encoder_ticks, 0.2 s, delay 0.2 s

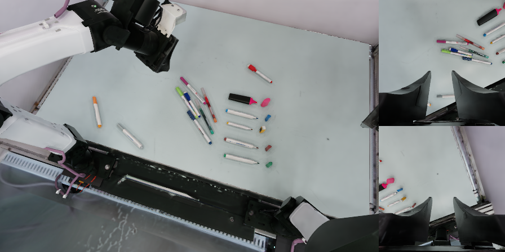R joints -27 69 66 -52 -1 -2, 254 -431 209, 51 -23 -82, -41 -91 0, 49. L joints -29 81 67 -38 0 1, 308 138 186, 55 -31 -78, -50 -87 0, 45. Camera -80 -67 712, 38 12 -92, 30 -96 0
1746,2837,2800,1453,2034,2025,49,1721,2966,2808,1617,2049,2061,45

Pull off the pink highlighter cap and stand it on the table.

done
